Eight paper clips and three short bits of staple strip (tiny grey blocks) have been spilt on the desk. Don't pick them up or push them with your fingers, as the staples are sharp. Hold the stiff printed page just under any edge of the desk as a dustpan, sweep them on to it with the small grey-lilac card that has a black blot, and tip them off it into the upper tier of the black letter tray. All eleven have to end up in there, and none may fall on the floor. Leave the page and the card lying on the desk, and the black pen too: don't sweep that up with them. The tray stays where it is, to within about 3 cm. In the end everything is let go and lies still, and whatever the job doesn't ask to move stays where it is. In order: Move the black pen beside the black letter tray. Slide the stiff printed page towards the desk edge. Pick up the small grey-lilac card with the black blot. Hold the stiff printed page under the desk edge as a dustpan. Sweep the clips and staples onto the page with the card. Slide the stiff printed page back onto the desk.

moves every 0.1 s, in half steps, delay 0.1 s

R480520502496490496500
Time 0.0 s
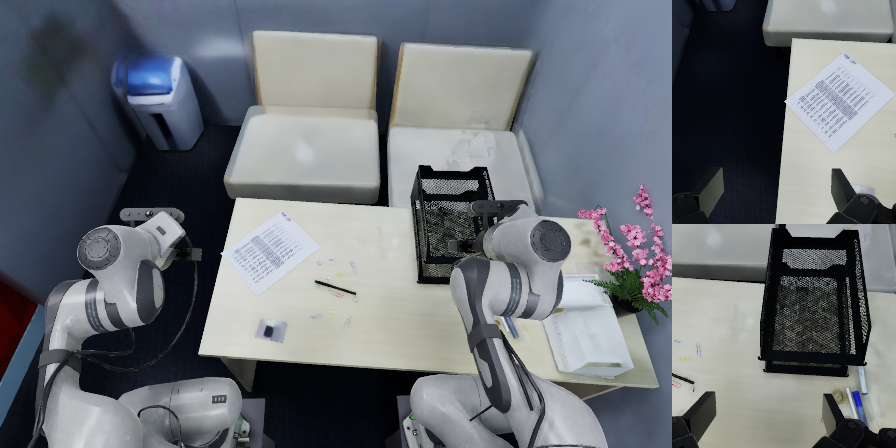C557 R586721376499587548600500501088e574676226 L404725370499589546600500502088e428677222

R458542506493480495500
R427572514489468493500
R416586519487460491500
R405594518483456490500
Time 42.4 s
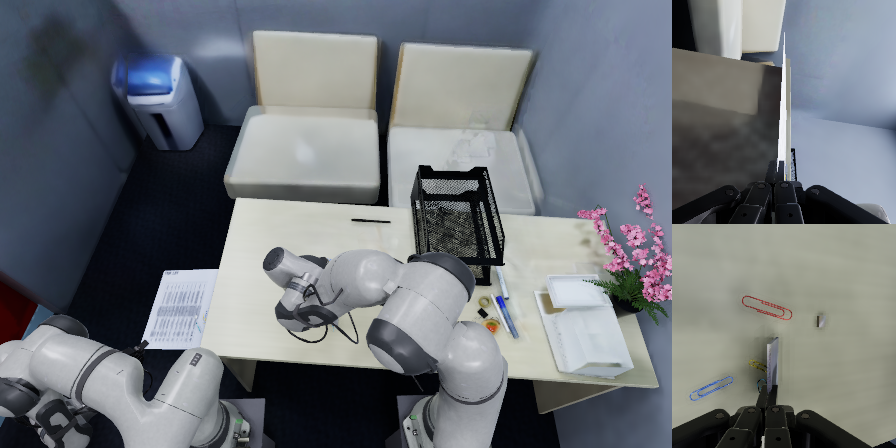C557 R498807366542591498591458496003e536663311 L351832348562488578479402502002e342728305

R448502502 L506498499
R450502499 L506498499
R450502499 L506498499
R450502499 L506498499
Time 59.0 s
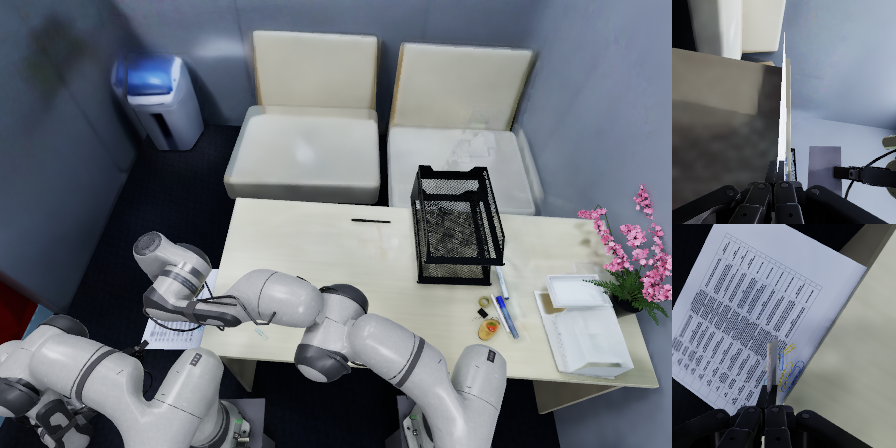C557 R391800368501600500590499545003e500719321 L351832348562488578479402502002e342728305

L506498499
L506498499
L506498499
R528500503500502498498 L506498499
R559500506502504496498 L506498499
R604498513503508492498 L506498499
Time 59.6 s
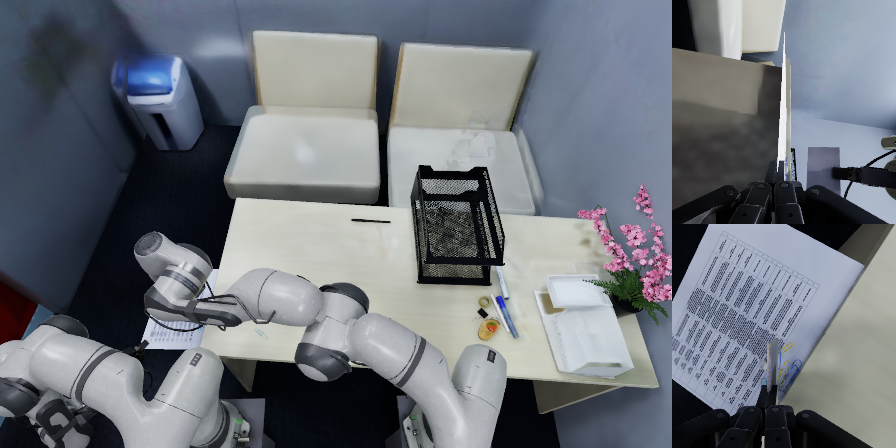C557 R394800368502600500590498544003e502714321 L351832348562488578479402502002e342728305

R628498515505510489498 L506498499
R636504516505510487498 L506498499
R634506514505510489498 L506498499
R634502516505510489498 L506498499
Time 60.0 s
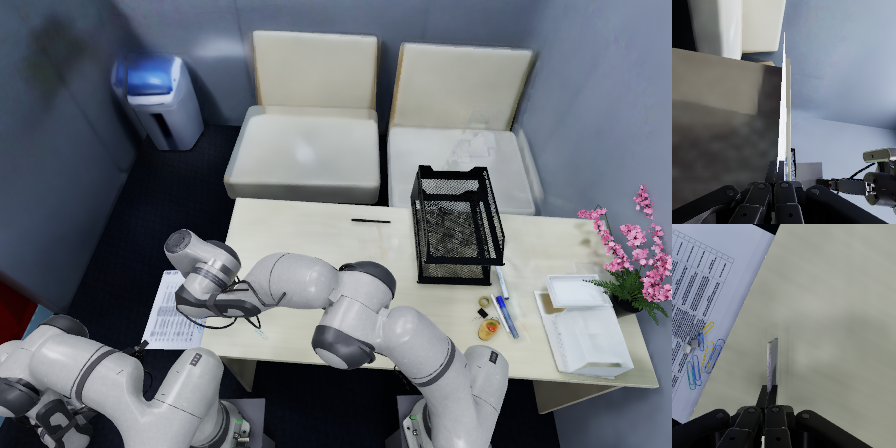C557 R419800372511599502592489537003e512689320 L351832348562488578479402502002e342728305

R634500516505510489498 L506498499
R634500514505510489498 L506498499
R632500514505510489498 L506498499
R634500514505510489498 L506498499
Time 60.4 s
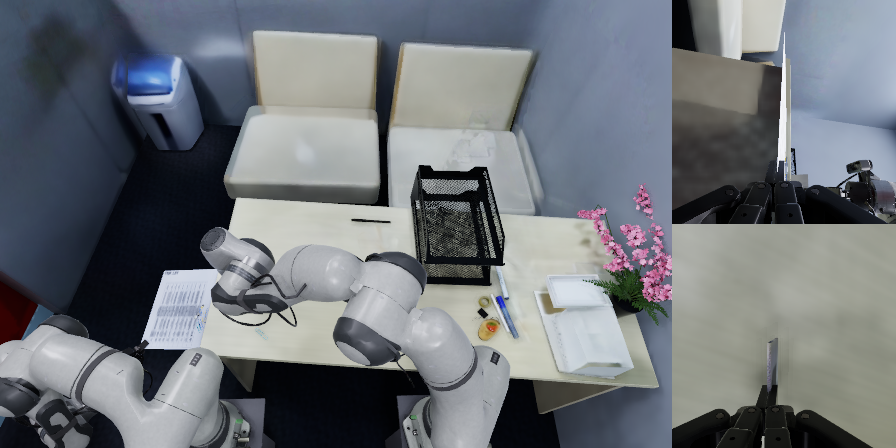C557 R447800376519598504593480530003e523675318 L351832348562488578479402502002e342728305

R634500516505510487498 L506498499
R634502516505510489498 L506498499
R632502516505508489498 L506498499
R634500516505508489498 L506498499
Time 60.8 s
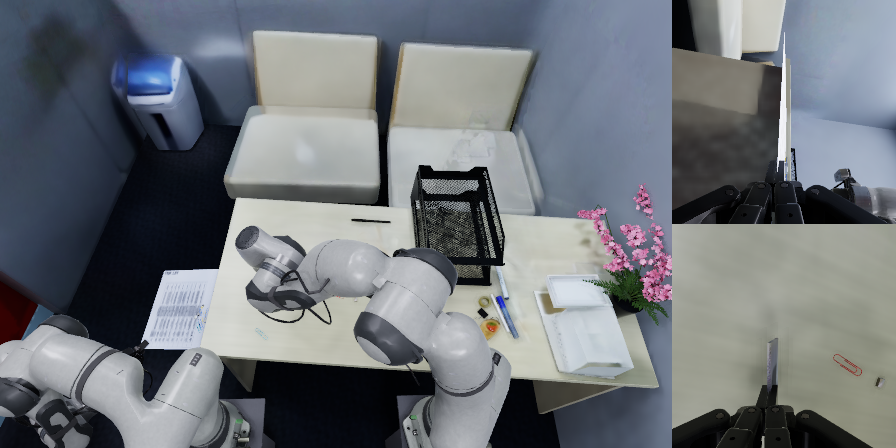C557 R475800379529596504593471522003e533666316 L351832348562488578479402502002e342728305

R634498514505510487498 L506498499
R630500514505510489498 L506498499
R630500514505510489498 L506498499
R610504512505508491498 L506498499
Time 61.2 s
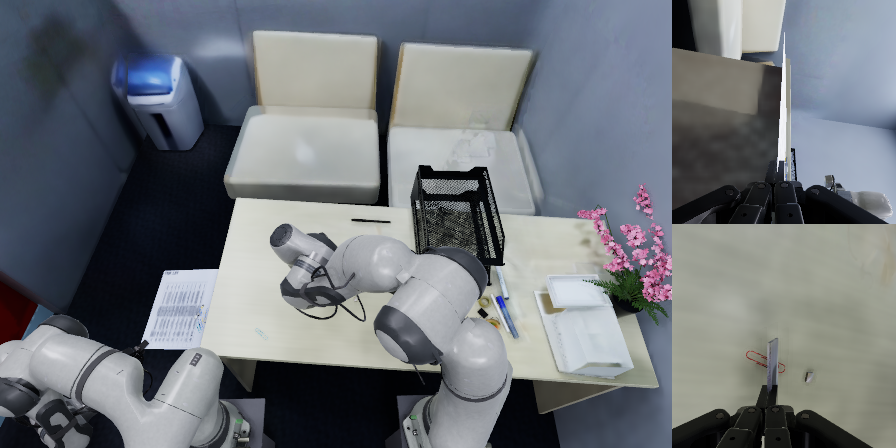C557 R503800383538593504591462514003e541661314 L351832348562488578479402502002e342728305

R587506509503504494498 L506498499
R543526504 L506498499
R518542500502502498498 L506498499
R502538500 L506498499
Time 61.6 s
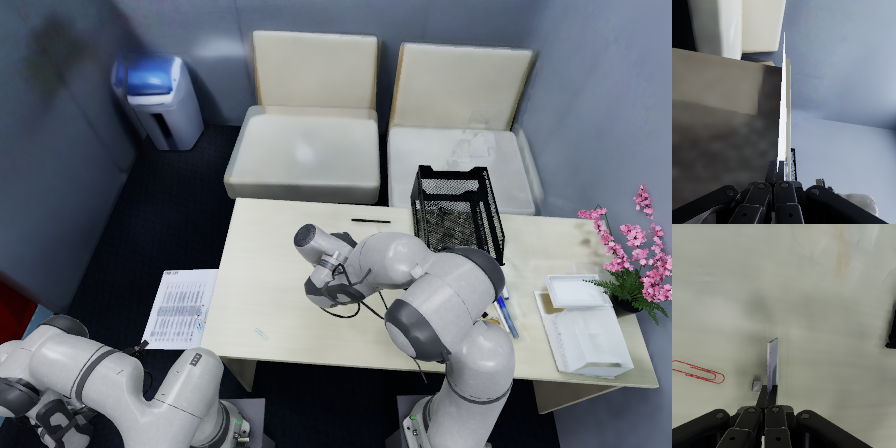C557 R518803384541591504590458511003e545659314 L351832348562488578479402502002e342728305

R500522500 L506498499
R500506502 L506498499
R502508500 L506498499
R502508498 L506498499
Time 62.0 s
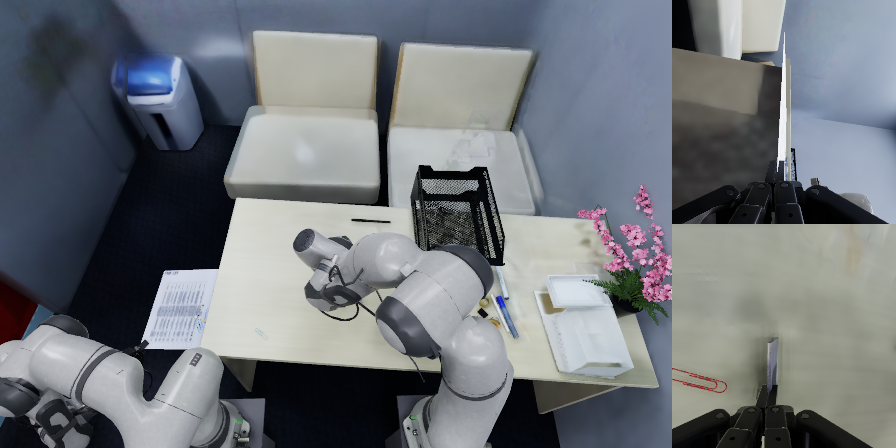C557 R518807385542591505590458510003e542661316 L351832348562488578479402502002e342728305

R502506500 L506498499
R502506500 L506498499
R502506500 L506498499
R502506500 L506498499
R502506500 L506498499
R502506500 L506498499
R502506500 L506498499
R502506500 L506498499
R502506500 L506498499
R502506500 L506498499
R502506500 L506498499
R502506500 L506498499
R492504499 L506498499
R484502498 L506498499
R469502495 L506498499
R461502492 L506498499
R455500493 L506498499
R453500493 L506498499
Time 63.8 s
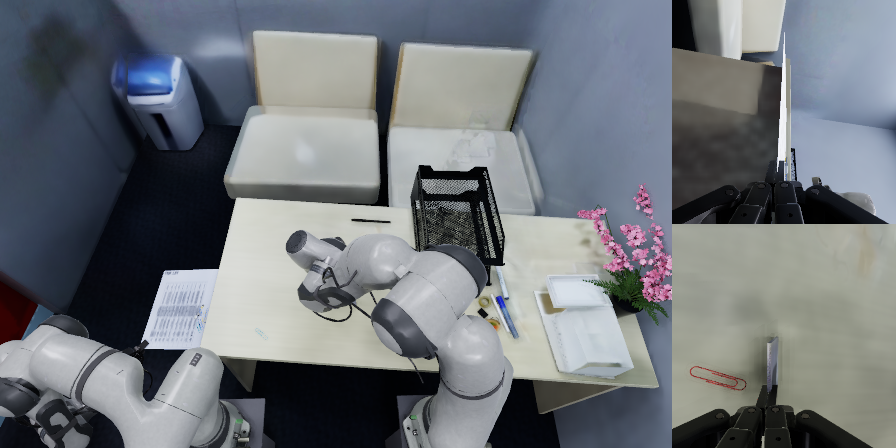C557 R512807384542591505590458510003e540663316 L351832348562488578479402502002e342728305

R453500493 L506498499
R453500491 L506498499
R453500493 L506498499
R453500493 L506498499
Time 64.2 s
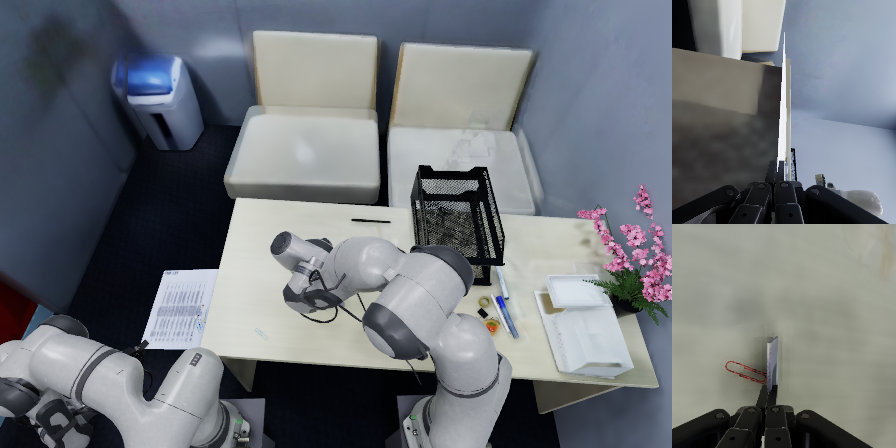C557 R502807383542591505590458510003e536665317 L351832348562488578479402502002e342728305

R453500493 L506498499
R453500493 L506498499
R453500493 L506498499
R453500493 L506498499
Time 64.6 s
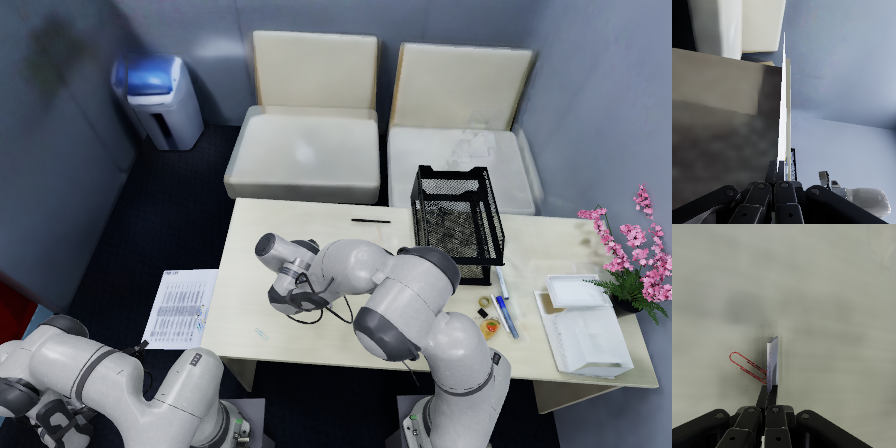C557 R492807382542591505590458510003e531668317 L351832348562488578479402502002e342728305

R453500493 L506498499
R453500493 L506498499
R453500493 L506498499
R453500493 L506498499
